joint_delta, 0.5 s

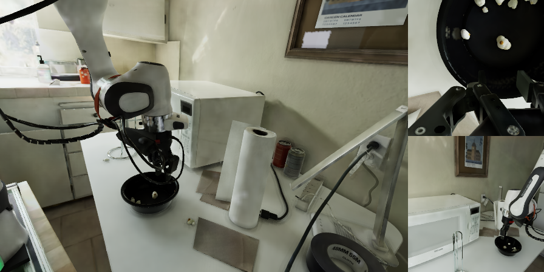R joints 10 2 -18 -159 2 168 -13, 406 -61 88, 10 -1 -99, -3 100 -1, 42. Camera 55 -513 453, 72 60 -36, 66 -75 8

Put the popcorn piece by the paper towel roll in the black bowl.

R515476486487482478529501
